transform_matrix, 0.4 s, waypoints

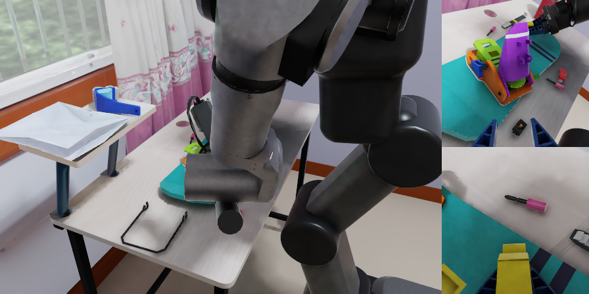R 381 -200 51, 55 47 -69, 64 -76 -1, 20. L 204 204 203, 43 -82 -38, -74 -56 38, 27. Camera -64 816 601, 35 -79 -50, -91 -41 0
right matrix: 0.532 0.645 0.549 0.381 0.437 -0.764 0.474 -0.200 0.725 -0.012 -0.688 0.051; gripper: 0.020
left matrix: 0.522 -0.736 0.431 0.204 -0.114 -0.561 -0.820 0.204 0.845 0.379 -0.377 0.203; gripper: 0.027

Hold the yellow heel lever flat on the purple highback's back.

right matrix: 0.530 0.643 0.553 0.381 0.433 -0.766 0.475 -0.200 0.729 -0.013 -0.684 0.045; gripper: 0.000
left matrix: 0.523 -0.736 0.429 0.204 -0.117 -0.561 -0.820 0.205 0.844 0.378 -0.379 0.203; gripper: 0.025
